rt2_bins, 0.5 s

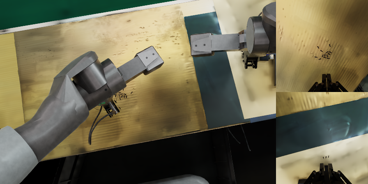R 508 -313 44, 12 -11 -99, 97 -20 14, 10. L 453 42 28, 0 0 -100, -91 -41 0, 1. Camera 298 -6 968, 17 -3 -98, -19 -98 0

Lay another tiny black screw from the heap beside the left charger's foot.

0 120 191 130 133 136 155 223 107 200 133 138 119 73 255
